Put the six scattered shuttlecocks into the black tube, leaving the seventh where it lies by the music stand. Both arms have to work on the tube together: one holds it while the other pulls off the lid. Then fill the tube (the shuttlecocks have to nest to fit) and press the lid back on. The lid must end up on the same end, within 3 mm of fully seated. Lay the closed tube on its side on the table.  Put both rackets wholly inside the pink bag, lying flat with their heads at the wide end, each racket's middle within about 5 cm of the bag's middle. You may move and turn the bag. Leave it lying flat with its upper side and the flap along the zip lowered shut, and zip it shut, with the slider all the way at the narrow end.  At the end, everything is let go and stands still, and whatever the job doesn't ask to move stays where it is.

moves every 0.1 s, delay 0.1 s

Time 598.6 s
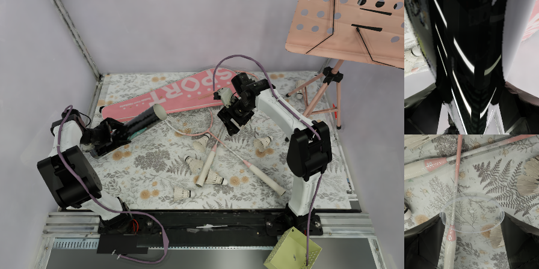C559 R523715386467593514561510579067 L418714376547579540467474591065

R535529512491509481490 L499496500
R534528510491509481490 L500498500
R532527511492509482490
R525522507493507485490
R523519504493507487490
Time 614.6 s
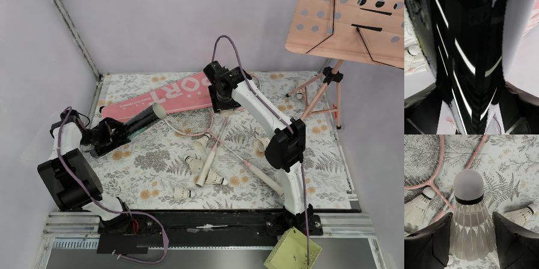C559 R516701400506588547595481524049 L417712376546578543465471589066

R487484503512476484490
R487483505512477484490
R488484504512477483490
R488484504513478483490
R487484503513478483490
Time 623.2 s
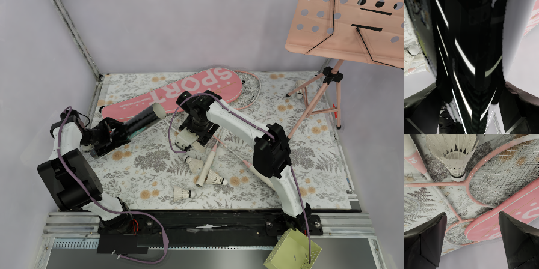C559 R490716385488597519418479554065 L417713376546578543465471589066

R505510491492497499500
R505510491492497499500
R505510491492497499500
R504509492493498499500
R503508494495498499500
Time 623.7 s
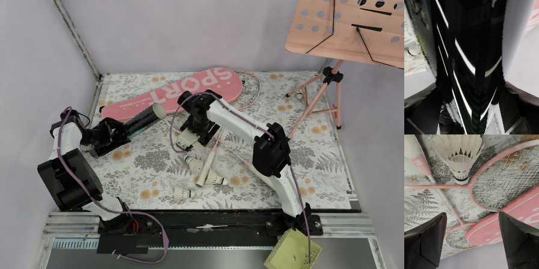C559 R491718384488598513417482553065 L417713376546578543465471589066

R501505496497499499500
R500502498
hold
hold
hold
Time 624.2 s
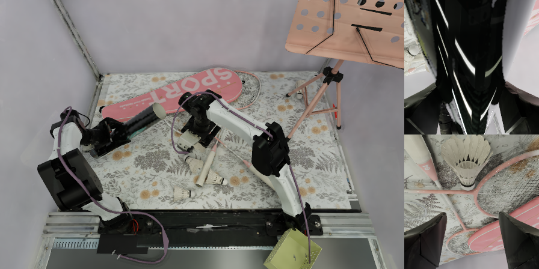C559 R491720382489599510417485553065 L417713376546578543465471589066

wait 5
R498514498501499500500
R496528495
R497534493500498500500
R495535495
R492530500503498503500
R489529499503498503500
R488529496503498502500
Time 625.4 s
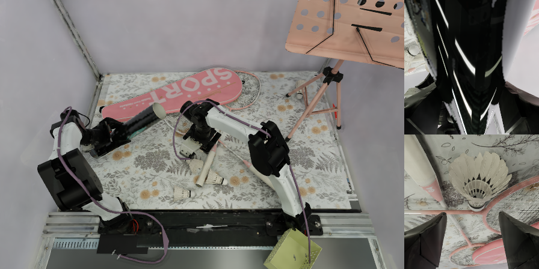C559 R493732381490599508416487553065 L417713376546578543465471589066

R486523492502498502500
R487520488
R491514490
R495510493
R499508495
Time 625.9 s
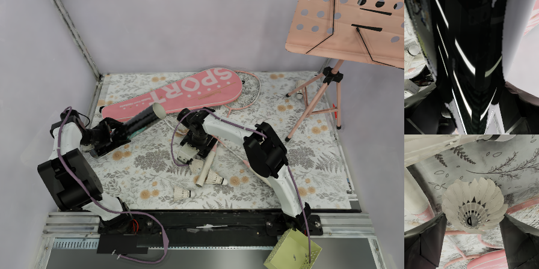C559 R488737379488599510415485550065 L417713376546578543465471589066

R501508496
R502508495
R502508495
R502507495500501499463
R501504497500501499463
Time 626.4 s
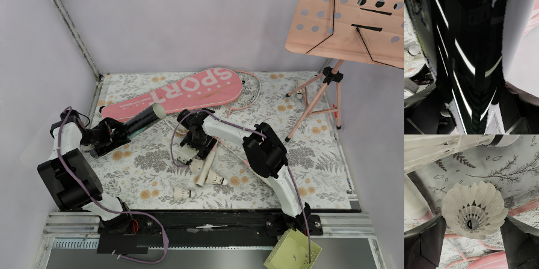C559 R488739378488599510415485551060 L417713376546578543465471589066

R500501499501501500473
R500500499500500500480
R500500500500500500480
R500500499500500500480
R498492496
R497484493
R497469493
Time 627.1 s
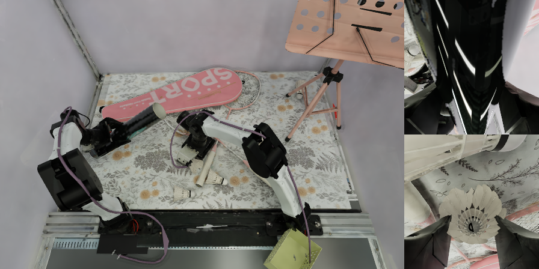C559 R489739378489599510416485552048 L417713376546578543465471589066

R497453494
R498438496
R500429499
R504441499
R507458496
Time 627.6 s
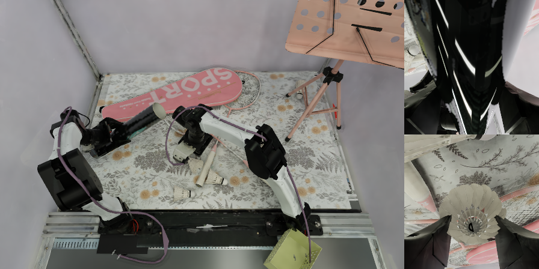C559 R486729377489599511415485551048 L417713376546578543465471589066

R508472495
R506477497
R503476499
R501476501502500503490
R500476501502500504490
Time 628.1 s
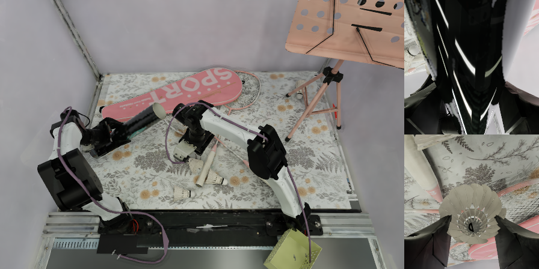C559 R488725376492599509415488552048 L417713376546578543465471589066

R498480502502500504490
R499488501
R499498500
R500506499
R500507500
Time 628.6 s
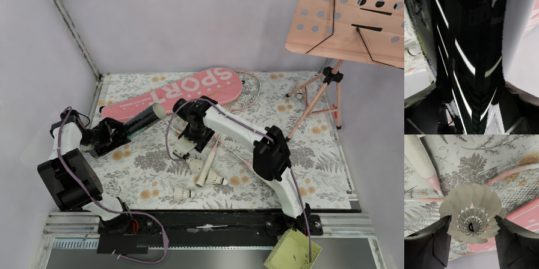C559 R487718376487599511416483551048 L417713376546578543465471589066

R500507500
R500507500
R500506500
R500506500
R500506500
R500506500
R500506500
R499501501501507502490
R497497502502514506490
R497492503504521509490
R495485504505524512490
R493475505508527515490
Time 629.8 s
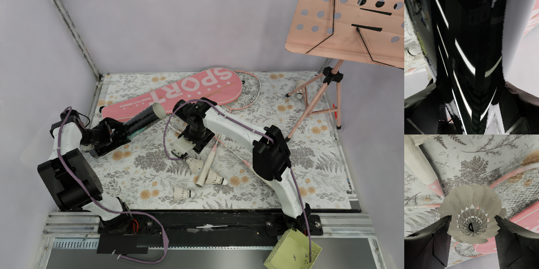C559 R488720376487598512422483560048 L417713376546578543465471589066

R492466507510528517490
R492462508511529518490
R492463509511529517490
R492466508511529516490
R492468508510529516490
